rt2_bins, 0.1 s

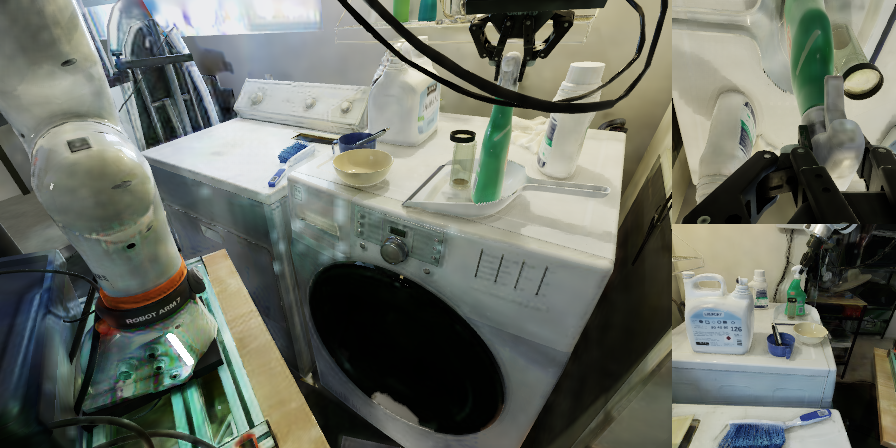R 623 -120 243, 35 22 -91, -52 85 1, 32. Camera 81 -486 357, 39 74 -56, 86 -50 -7

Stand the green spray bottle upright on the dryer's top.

0 126 124 146 128 128 128 254
